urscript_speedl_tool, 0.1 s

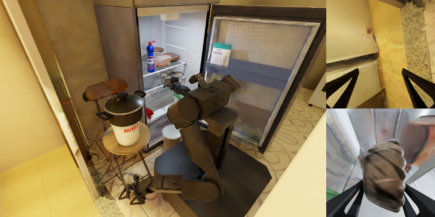R 78 636 1380, -29 -2 96, 1 -100 -2, 71. L -201 926 462, -82 50 -27, 48 86 16, 99. Camera 1224, 0 56 83, 100 0 0

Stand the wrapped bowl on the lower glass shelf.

speedl(in_tool([-0.001, 0.013, -0.003, 0.00, 0.00, 0.00]), a=5) # right
rq_move(178) # right
speedl(in_tool([0.000, 0.000, 0.000, 0.00, 0.00, 0.00]), a=5) # left
rq_move(1) # left
